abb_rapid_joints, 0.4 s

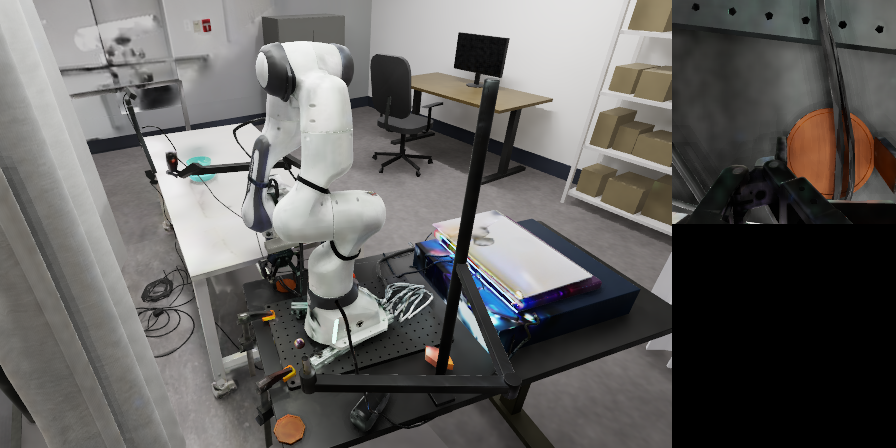R joints -99 11 20 -167 -8 161 13, 241 70 9, -28 -3 -96, -13 99 0, 65. Camera -766 255 836, 81 -28 -51, -33 -94 0
MoveAbsJ [-99.4,10.5,20.4,-166.6,-8.5,160.8,12.6], vmax, fine, tool0;
g_MoveTo 65.2;

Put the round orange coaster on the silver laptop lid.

MoveAbsJ [-99.9,9.8,21.4,-166.6,-6.9,160.0,11.7], vmax, fine, tool0;
g_MoveTo 25.4;
